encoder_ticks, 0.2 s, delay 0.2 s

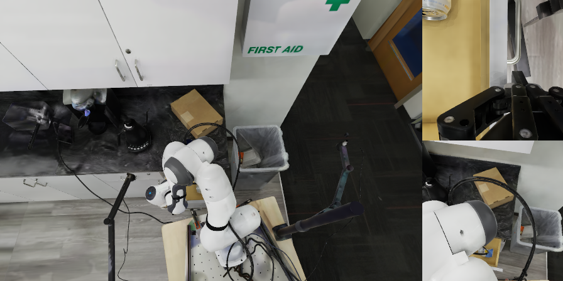R joints 12 39 24 -143 -64 150 19, 225 220 -59, -9 -29 -95, -98 22 3, 0. Camera -60 96 1356, 43 -11 -90, -25 -97 0
2184,2497,2325,420,1321,3757,2267,0

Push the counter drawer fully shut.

2286,2519,2234,489,1166,3725,2444,0
